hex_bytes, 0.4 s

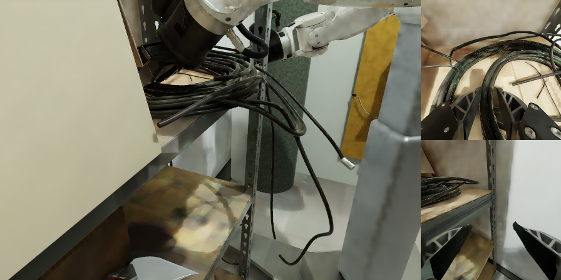R 33 204 822, -95 29 -9, -9 4 100, 78. L -95 148 489, -57 71 42, 58 0 81, 26. Camera 170, 0 46 89, 100 1 0

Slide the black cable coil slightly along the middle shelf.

8008008008008008000008577FB8527B37F785CFF9
